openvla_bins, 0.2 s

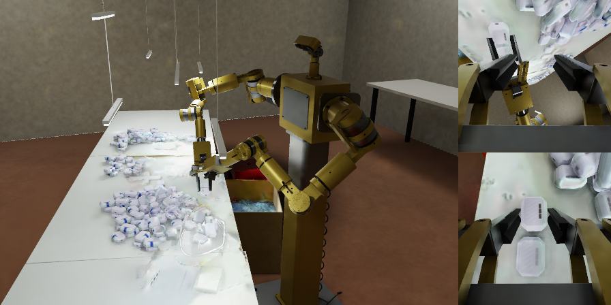R -114 168 1934, 8 97 -25, -99 5 -14, 42. L -133 97 1813, -49 27 83, -87 -20 -45, 56. Camera 851, 0 -94 -34

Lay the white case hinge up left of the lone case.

128 129 128 128 128 128 0 128 128 128 128 128 128 160
